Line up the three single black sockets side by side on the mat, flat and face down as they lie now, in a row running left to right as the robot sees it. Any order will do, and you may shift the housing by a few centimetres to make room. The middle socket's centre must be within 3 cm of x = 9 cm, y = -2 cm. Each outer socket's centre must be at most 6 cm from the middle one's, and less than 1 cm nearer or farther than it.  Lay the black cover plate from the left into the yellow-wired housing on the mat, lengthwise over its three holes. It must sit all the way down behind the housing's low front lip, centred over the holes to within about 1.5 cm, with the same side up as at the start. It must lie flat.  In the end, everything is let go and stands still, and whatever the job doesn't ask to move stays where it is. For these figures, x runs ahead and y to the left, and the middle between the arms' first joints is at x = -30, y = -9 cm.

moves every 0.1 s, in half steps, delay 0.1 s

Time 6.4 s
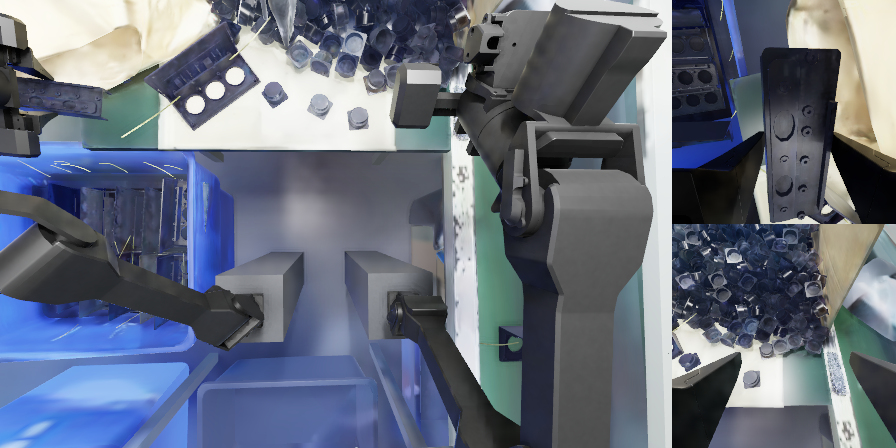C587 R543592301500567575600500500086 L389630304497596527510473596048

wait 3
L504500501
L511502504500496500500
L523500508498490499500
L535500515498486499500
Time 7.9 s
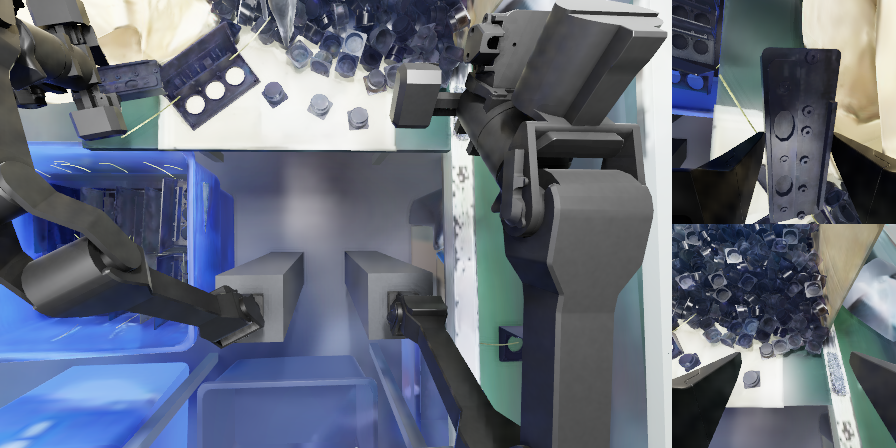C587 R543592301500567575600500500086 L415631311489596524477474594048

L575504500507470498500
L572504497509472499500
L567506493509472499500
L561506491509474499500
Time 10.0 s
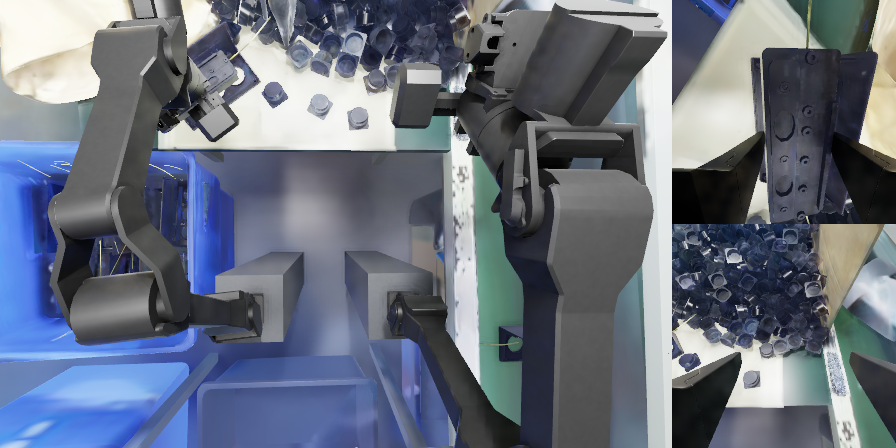C587 R543592301500567575600500500086 L445642315478593530443463573048

L501512509
hold
hold
hold
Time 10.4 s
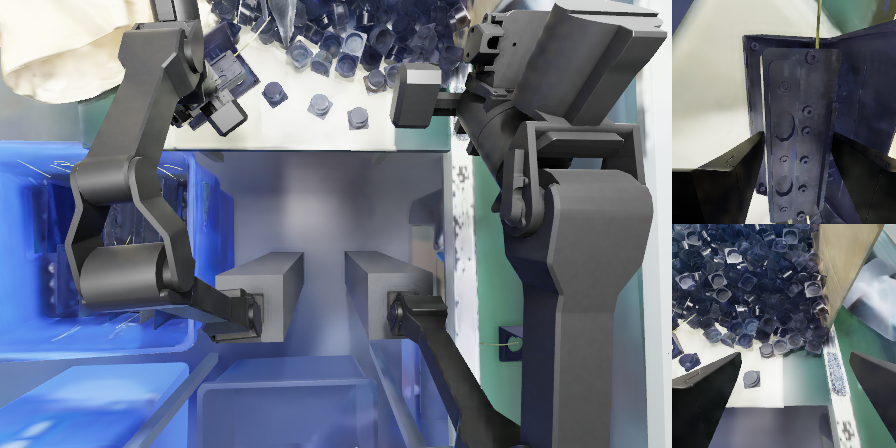C587 R543592301500567575600500500086 L446647318477593530442463573048

hold
L500510504500502500500
L504522508
L504526508
L500524504
L499524504
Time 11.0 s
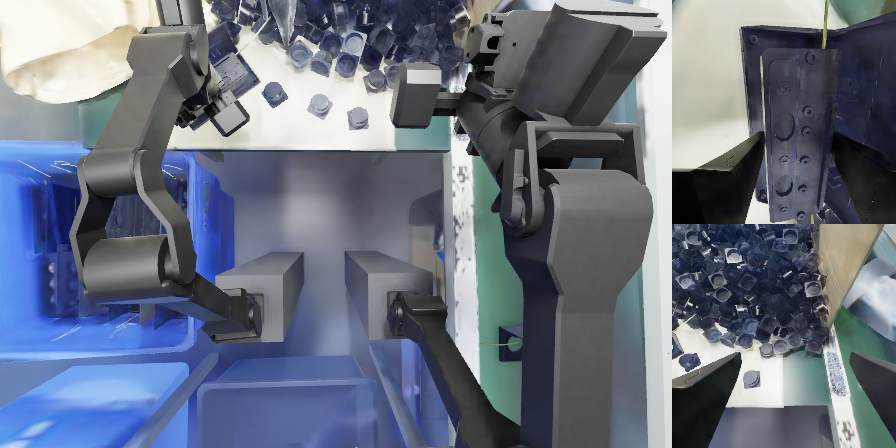C587 R543592301500567575600500500086 L446650319478593530443463573048

L501518503
L500512500
L502506501501502498514
L501504498499500497510
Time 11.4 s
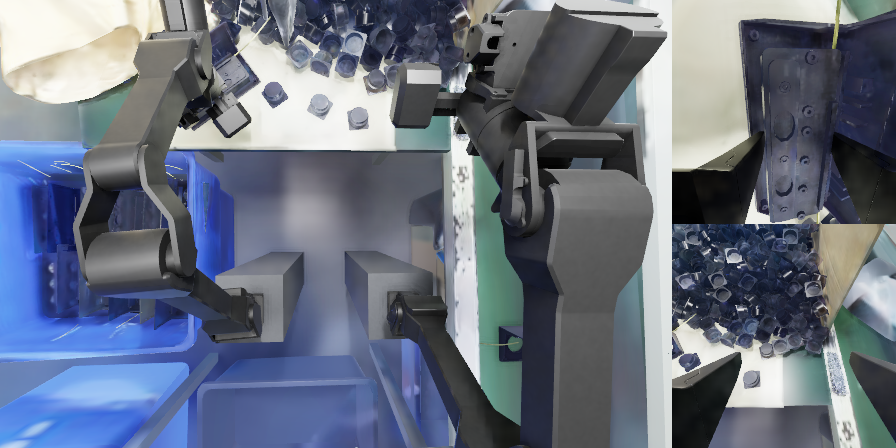C587 R543592301500567575600500500086 L446653319478593530443463573050

L501502498498500499505
hold
hold
hold
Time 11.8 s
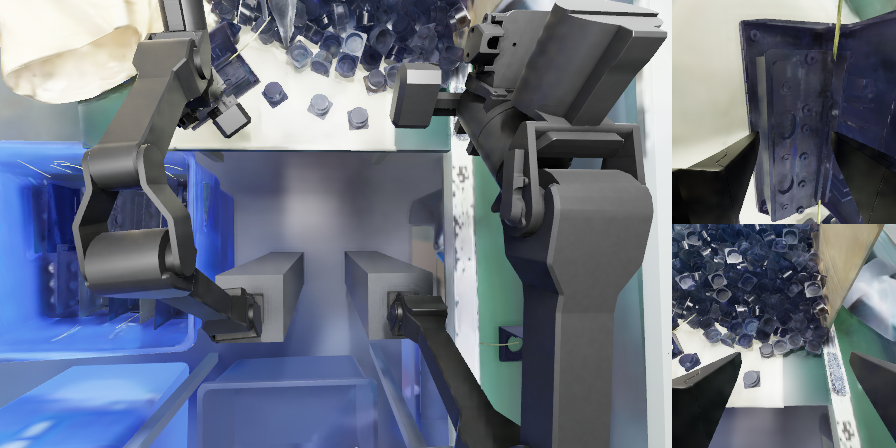C587 R543592301500567575600500500086 L446653319478593530443463573056

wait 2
L503488499
L500474500
L500474500
L501472498
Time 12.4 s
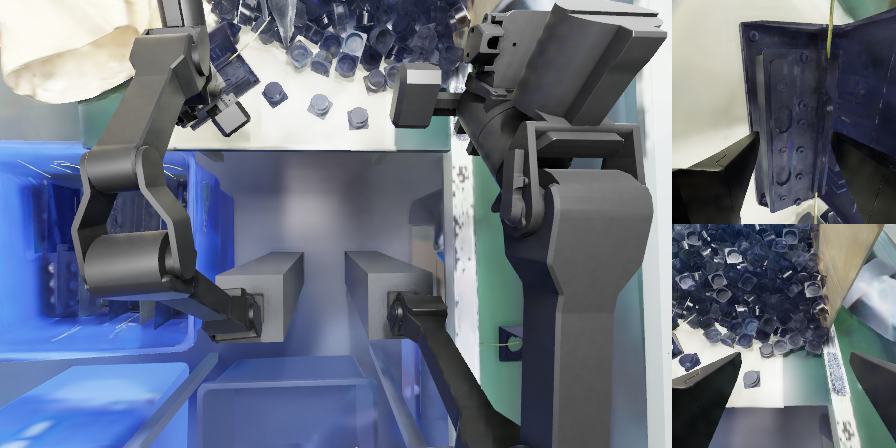C587 R543592301500567575600500500086 L446651319478593530443463574056

L501472496
L501470496
L501480498
L501480498500500500514
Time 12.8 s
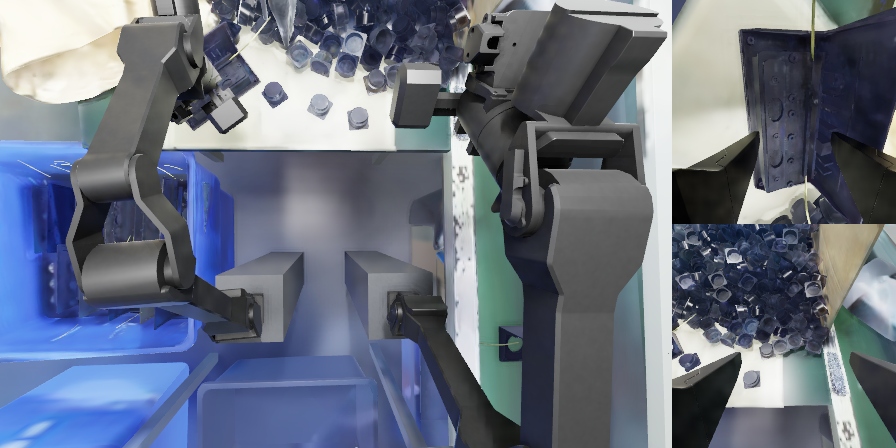C587 R543592301500567575600500500086 L447645319478593530443463574056

L501474498500500500514
L501470496500500500505
L501470496
L501470498
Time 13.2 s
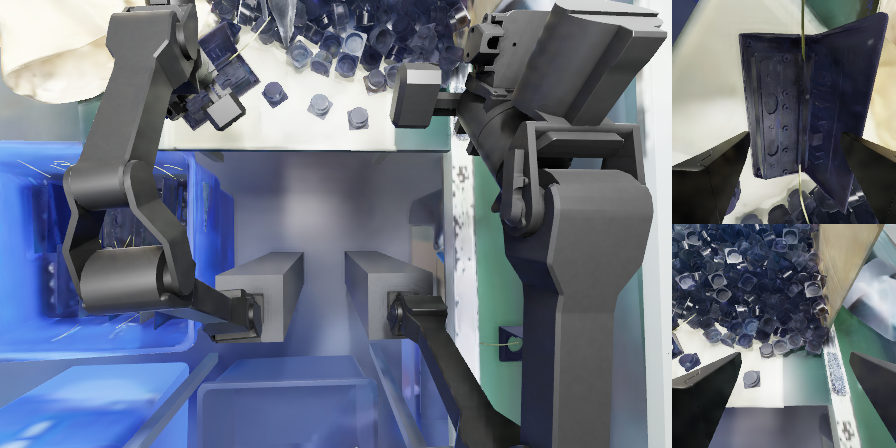C587 R543592301500567575600500500086 L447641319478593530443463574071

L501476498
L501476498500500500505
L501474496500500500505
L501470498
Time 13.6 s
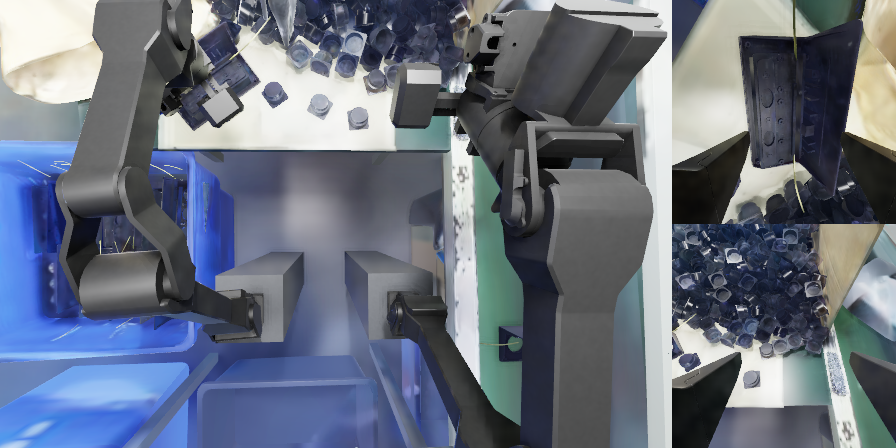C587 R543592301500567575600500500086 L447635318478593530444463574073

L501482498
L498494499
hold
hold
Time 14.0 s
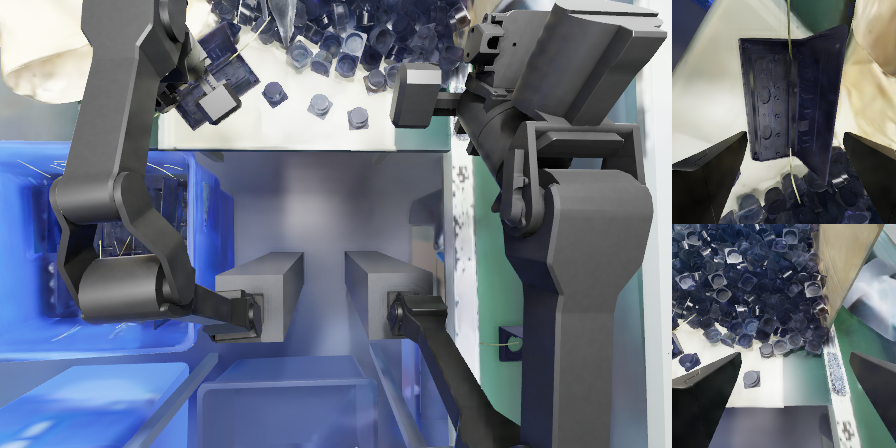C587 R543592301500567575600500500086 L447632318478593530444463574075

L489490502
L460462504
L426434505
L404418499
L410424490
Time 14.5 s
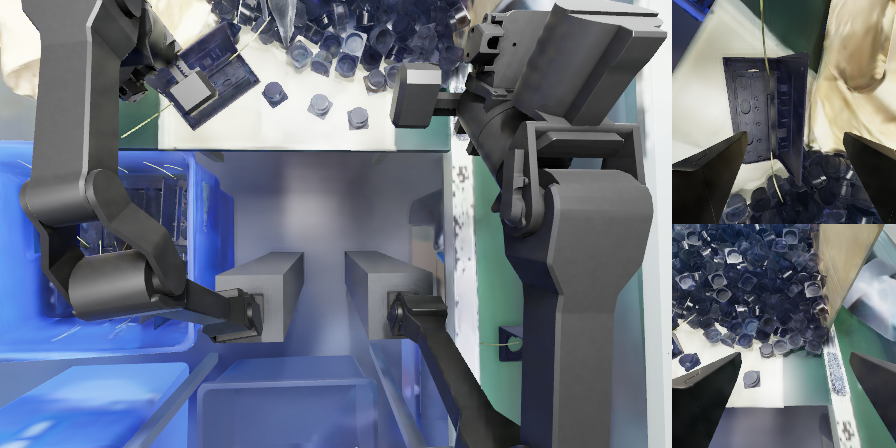C587 R543592301500567575600500500086 L437623319478593530443463573075

L440448489
L474478495
L496498499
L502504501
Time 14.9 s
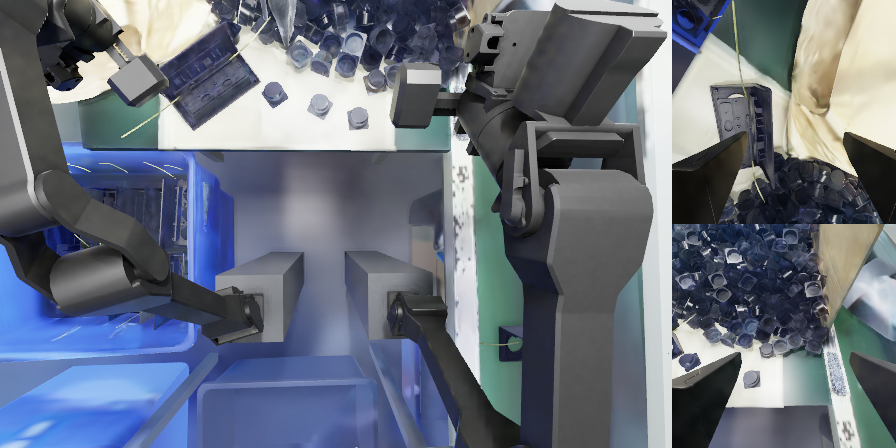C587 R543592301500567575600500500086 L427615318479593530443463574075

hold
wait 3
R496506505
R487522519
R470540536497498501500
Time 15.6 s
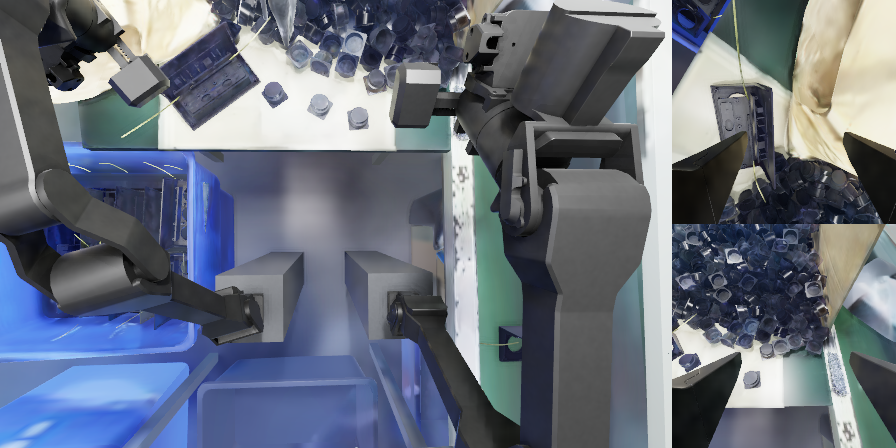C587 R542593302499566575600500500086 L427615318479593530443463574075

R454562549497496501500
R439580554497494501500
R427598554
R415608545500496500500
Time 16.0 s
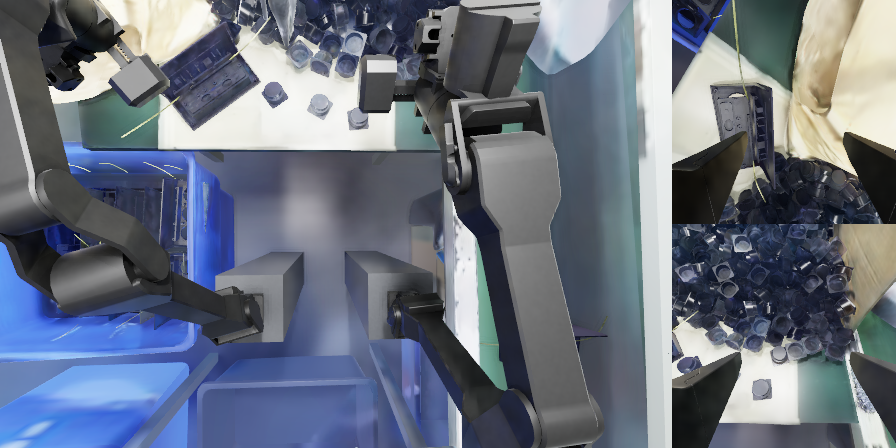C587 R532606311497568574600501503086 L427615318479593530443463574075

R407616532500494500500
R406616518500494500500
R409612503500494500500
R416604490502494501500
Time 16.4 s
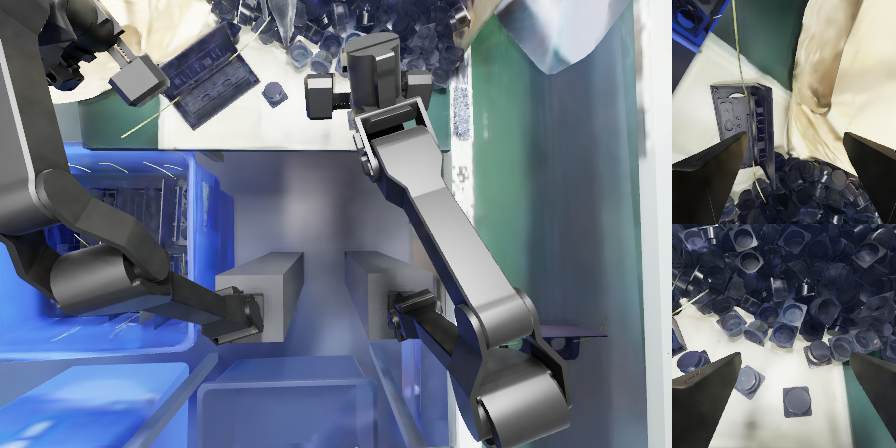C587 R514629316495568573600501507086 L427615318479593530443463574075

R430592481
R443576477500496500500
R459556478
R476532485
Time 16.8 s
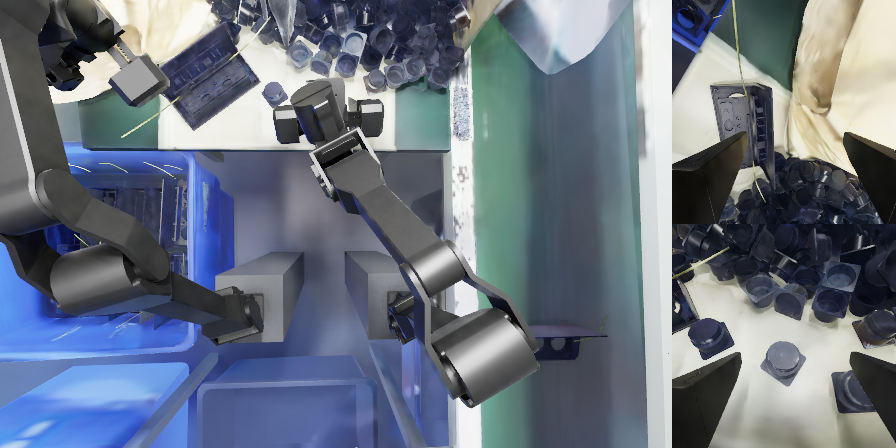C587 R501646312492567574599500510086 L427615318479593530443463574075

R492514493
hold
hold
hold
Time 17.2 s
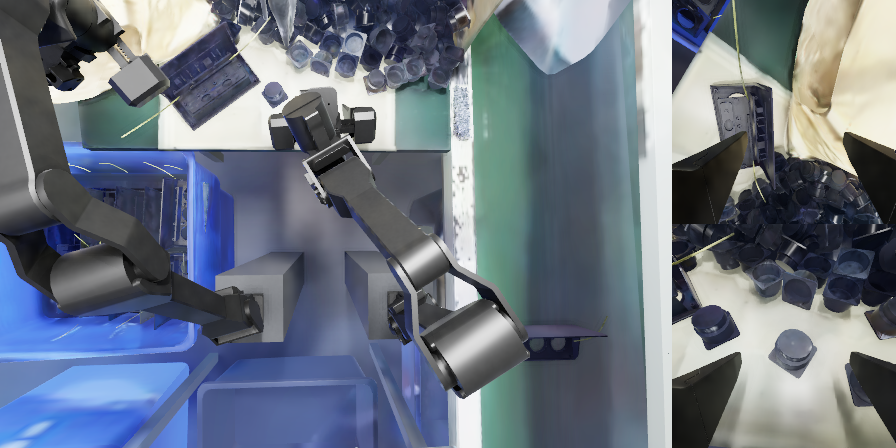C587 R499649311492567574600500510086 L427615318479593530443463574075

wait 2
R499510508502500501469
R500520517502498501469
R499524519500500500482
R501514513
R497512514
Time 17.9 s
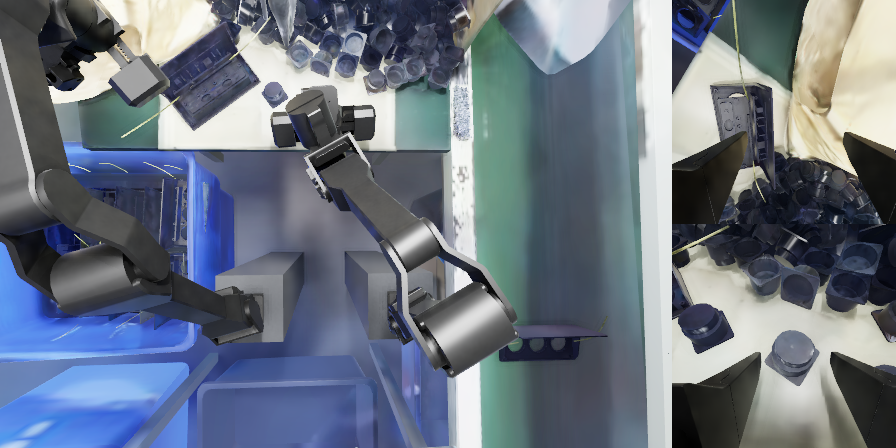C587 R500653313492567574599500510055 L427615318479593530443463574075

R500516517
R498518518
R498512512
R499508508
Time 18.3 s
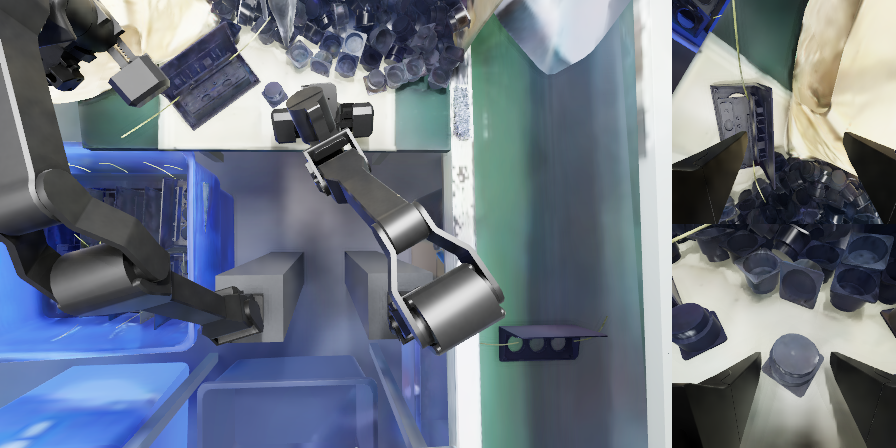C587 R499656316493567574600500510054 L427615318479593530443463574075

R500508506
R498504506500498500478
R499500502500498500478
R499496502502500501491
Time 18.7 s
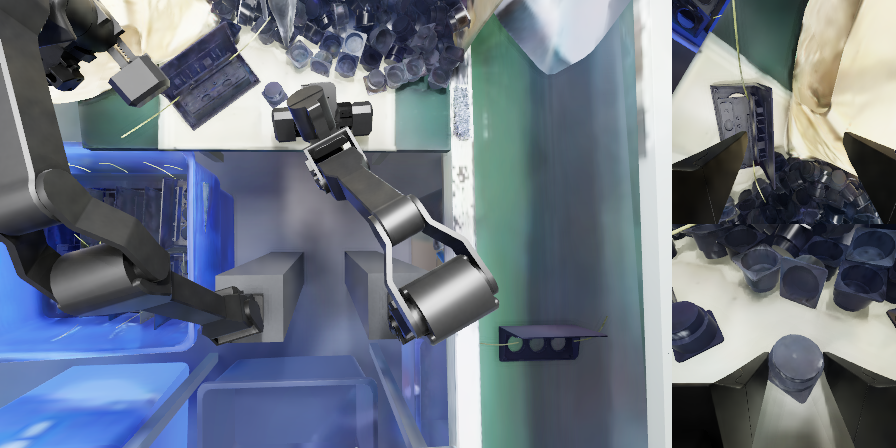C587 R499657317492567574599500510040 L427615318479593530443463574075

hold
hold
hold
R500488500500500500506
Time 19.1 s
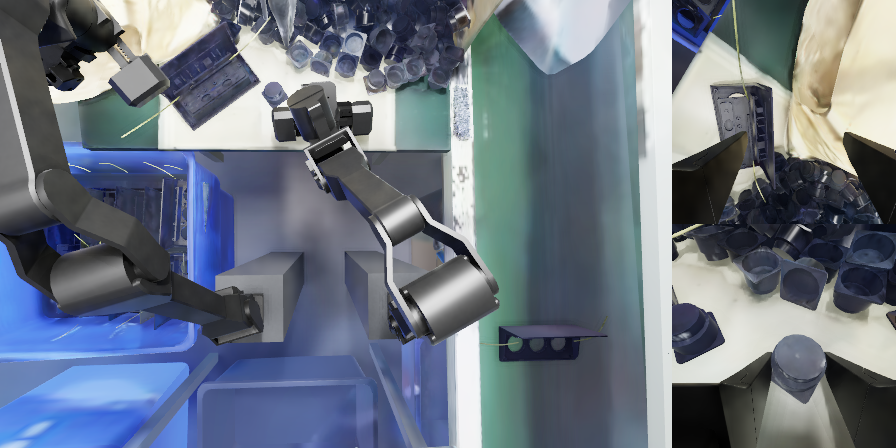C587 R499657317492567574599501510037 L427615318479593530443463574075

R500476500
R500478500
R500478500
R498472499
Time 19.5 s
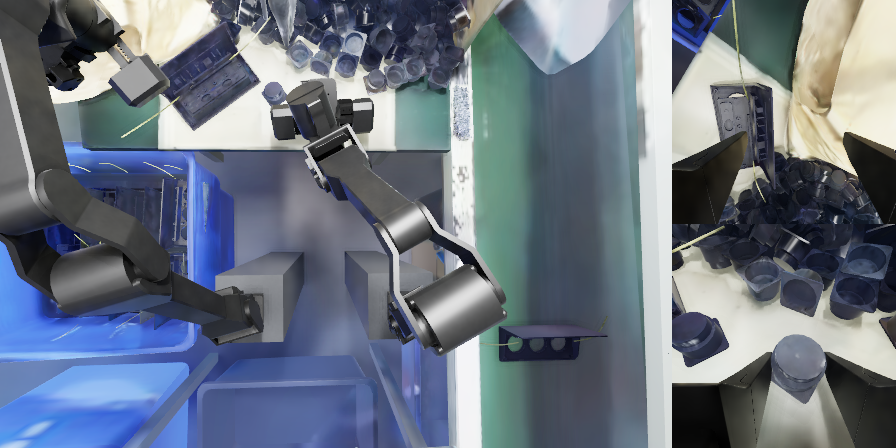C587 R499654317492567574599500510037 L427615318479593530443463574075

R499466502
R497468501
R499478502
R499488502
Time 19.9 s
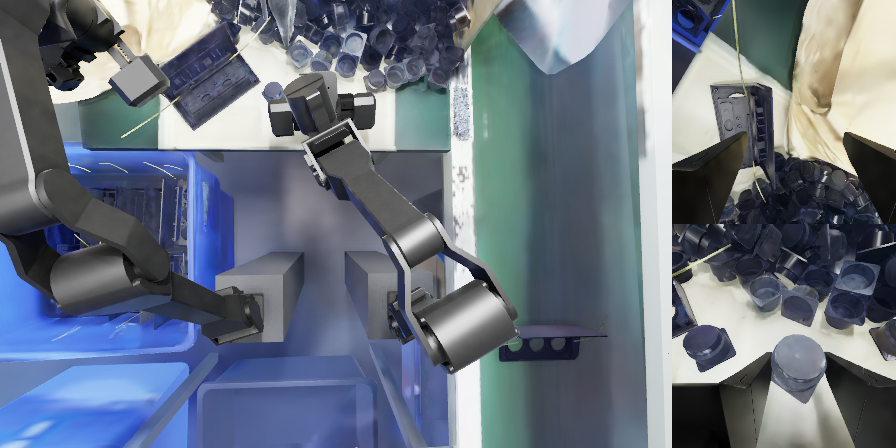C587 R499648317492567574599500510037 L427615318479593530443463574075

hold
hold
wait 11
R464506489498482499500
R380514460498440499500
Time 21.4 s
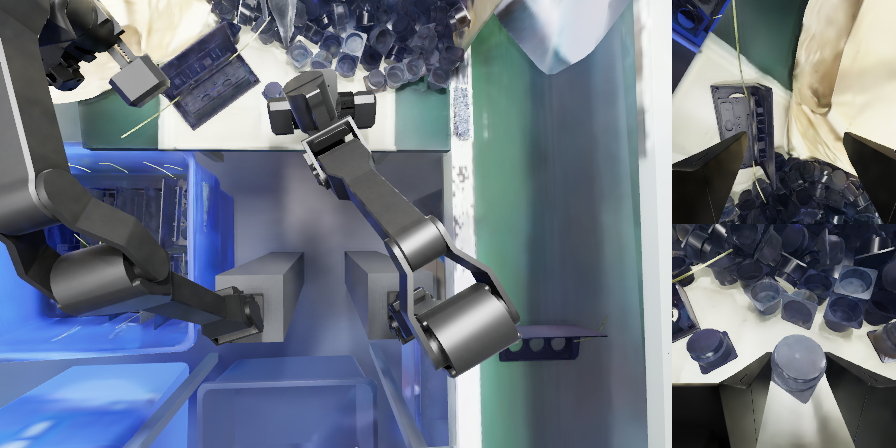C587 R498647317491567574599500511037 L427615318479593530443463574075

R322520428501406498500
R346514426503418499500
R432510460501460498500
R486502491500492500500
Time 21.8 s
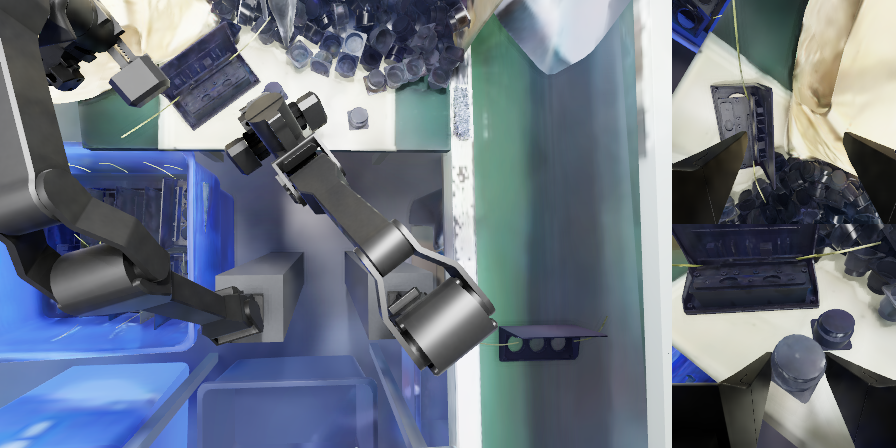C587 R471650305457567561582500558037 L427615318479593530443463574075

hold
hold
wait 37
R500514500
R500526500
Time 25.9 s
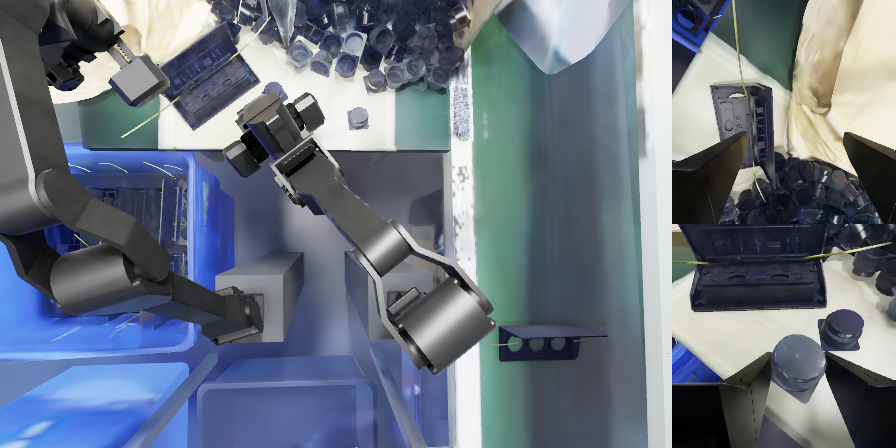C587 R470650305456567560581500559037 L427615318479593530443463574075

R500526500
R501522498
R500522500
R501522498
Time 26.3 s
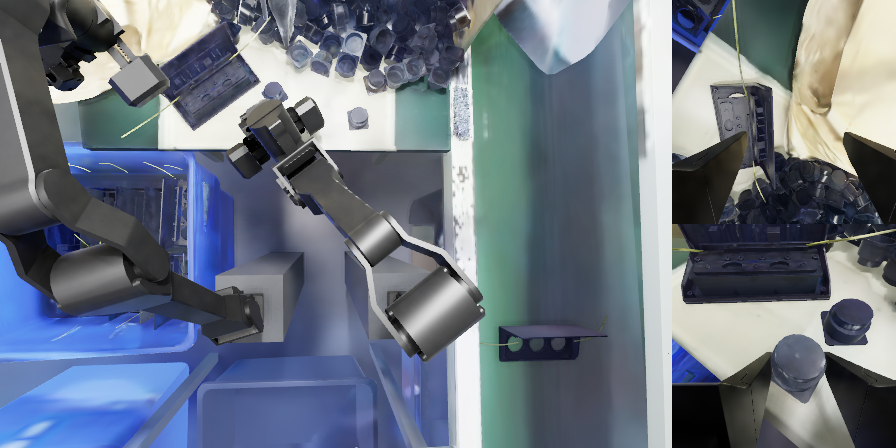C587 R470655305456567560581500559037 L427615318479593530443463574075

R502514501
R500508500500500500514
R500502500500500500514
R500502500500500500508
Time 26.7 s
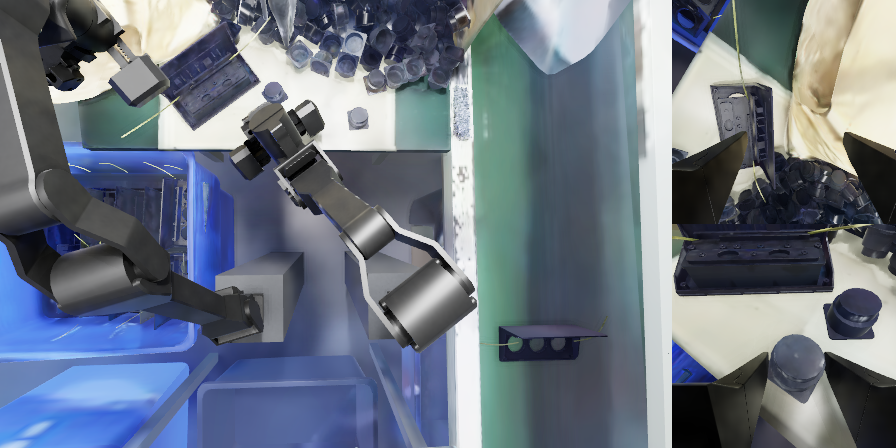C587 R470657305456567560581500559048 L427615318479593530443463574075

hold
hold
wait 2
R505490493
R509482488
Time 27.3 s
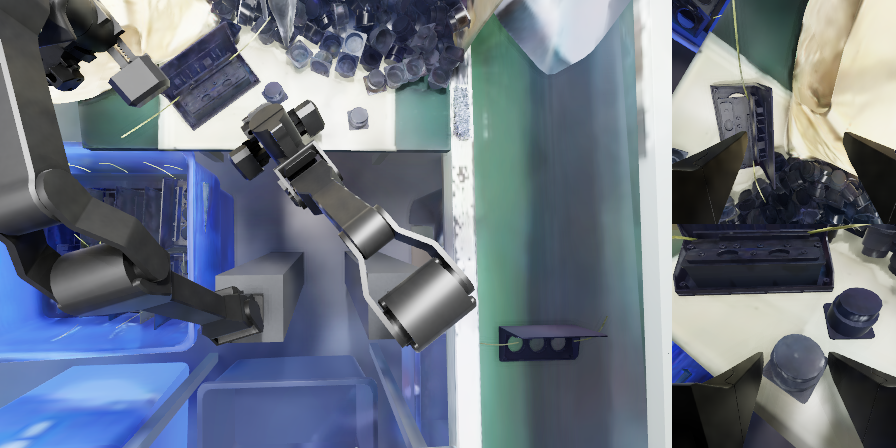C587 R471657305456567560581500559051 L427615318479593530443463574075

R512476485
R509480486
R509478488500500500512
R511478487500500500512
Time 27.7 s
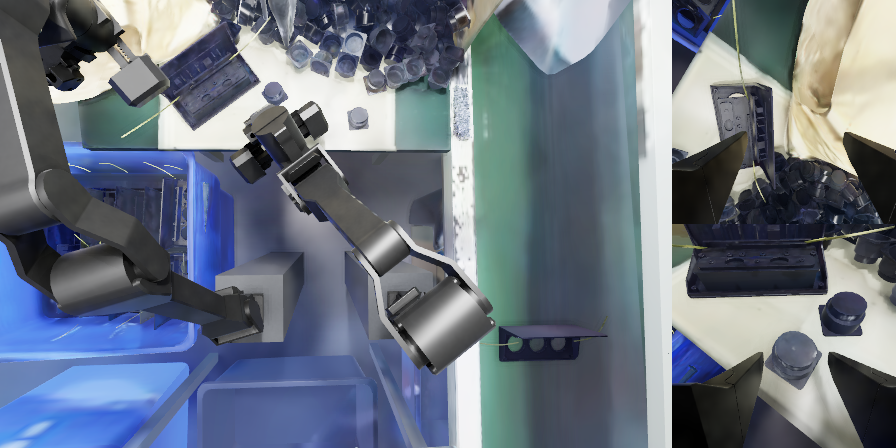C587 R472653302456567560581500559055 L427615318479593530443463574075

R512476485
R509484488
R504492495
hold
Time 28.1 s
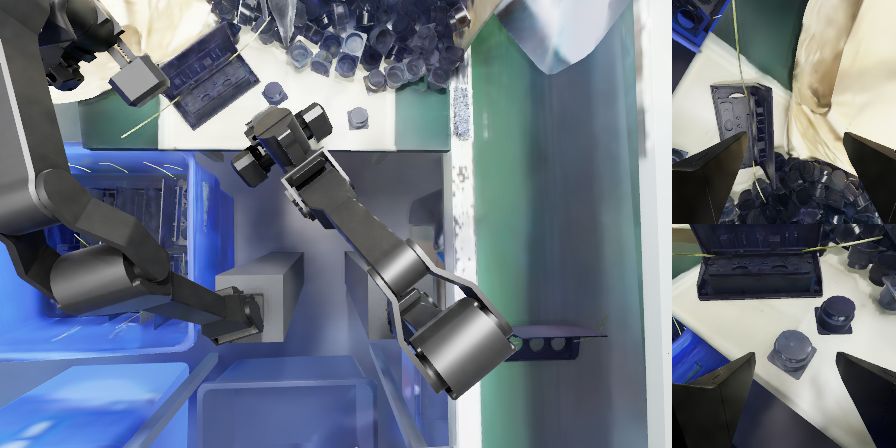C587 R474649300456566560581500559064 L427615318479593530443463574075

hold
hold
R500502504498502499500
R499502515494510500500
R496502528487518500500
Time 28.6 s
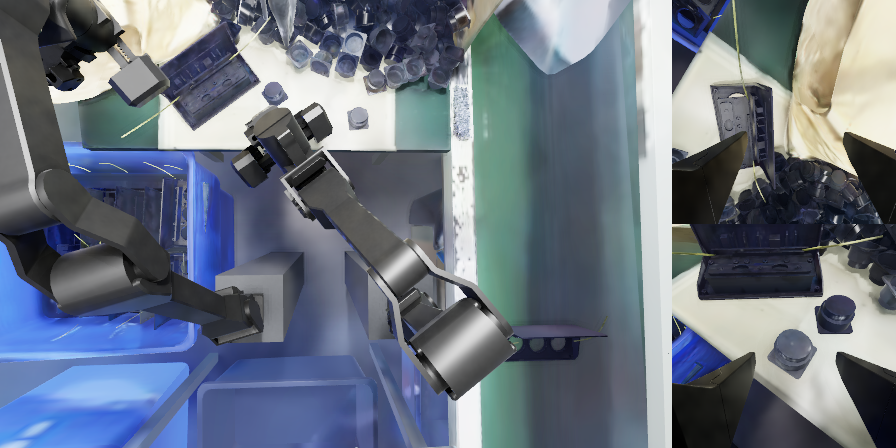C587 R474649300457567560581501558064 L427615318479593530443463574075

R498504540482526496500
R500502547481530495500
R500500551481534495500
R502498548481536495500
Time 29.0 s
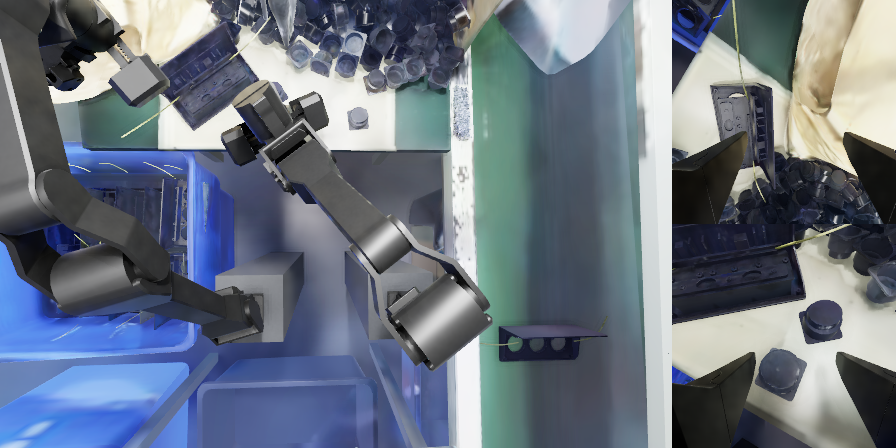C587 R474650308470575558591504542064 L427615318479593530443463574075

R506498543483536494500
R508498535484534492500
R509496529488528493500
R507494522493522495500
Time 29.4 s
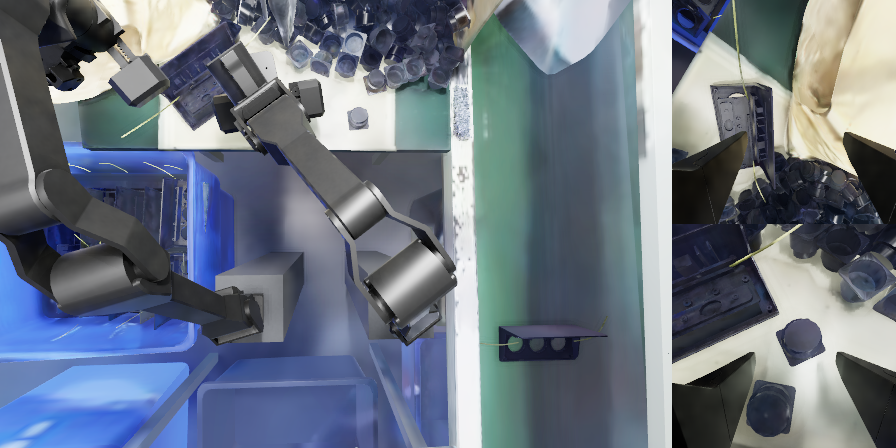C587 R475650317487583554598503519064 L427615318479593530443463574075

R506498513495514496500
R502498507498506499500
hold
hold
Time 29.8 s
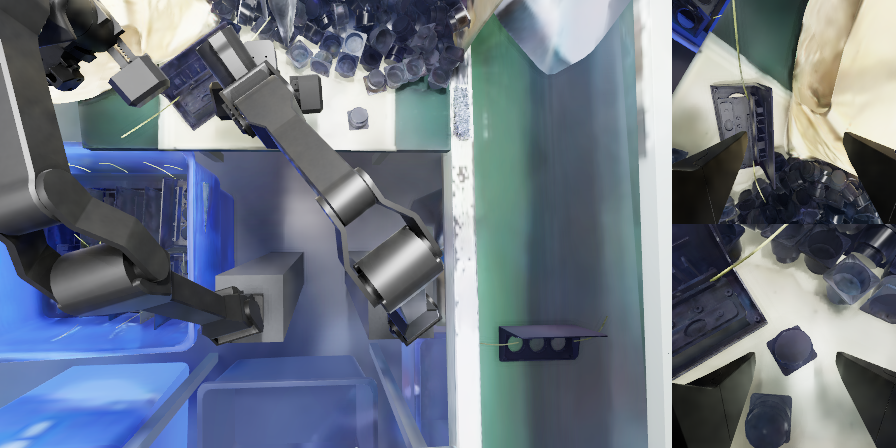C587 R476650319494585553599501510064 L427615318479593530443463574075

hold
hold
R500512504500500500491
R499522508500500500491
R497524508
